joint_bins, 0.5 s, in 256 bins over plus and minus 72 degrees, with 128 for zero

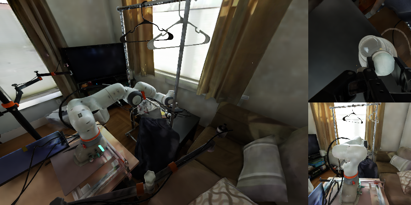R joints -8 76 -7 -53 -4 122 -57, 714 -191 195, -14 -16 -98, -74 67 0, 29. Camera -76 -652 1068, 61 55 -57, 67 -74 0

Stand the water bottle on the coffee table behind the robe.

127 128 129 128 127 128 129 0
